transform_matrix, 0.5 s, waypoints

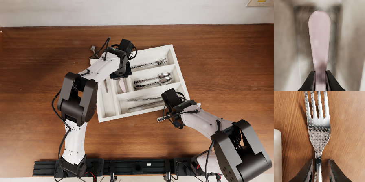R 228 -192 16, 22 -21 -95, -95 -27 -16, 20. L 429 83 33, 16 4 -99, 20 -98 0, 14. Camera 23 4 882, 35 0 -94, -1 -100 0
right matrix: 0.220 -0.950 0.222 0.228 -0.941 -0.267 -0.207 -0.192 0.256 -0.163 -0.953 0.016; gripper: 0.020
left matrix: 0.965 0.204 0.163 0.429 0.201 -0.979 0.037 0.083 0.167 -0.003 -0.986 0.033; gripper: 0.014

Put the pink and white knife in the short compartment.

right matrix: 0.230 -0.946 0.227 0.228 -0.939 -0.277 -0.203 -0.192 0.255 -0.167 -0.953 0.016; gripper: 0.021
left matrix: 0.968 0.200 0.148 0.427 0.197 -0.980 0.036 0.083 0.153 -0.005 -0.988 0.031; gripper: 0.000
